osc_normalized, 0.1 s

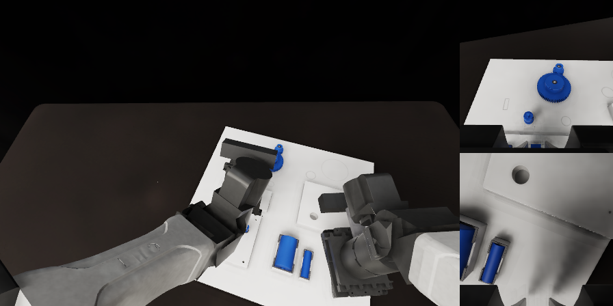R 261 -233 28, 12 1 -99, 5 -100 -1, 28. L 466 -71 30, 81 -25 -53, -30 -96 -1, 21. Camera 175 -36 559, 59 0 -80, 0 -100 -1

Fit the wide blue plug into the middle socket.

[0.004, -0.004, 0.090, 0.011, -0.062, 0.012, 0.22, -0.022, 0.023, 0.137, 0.011, 0.009, -0.040, 0.42]
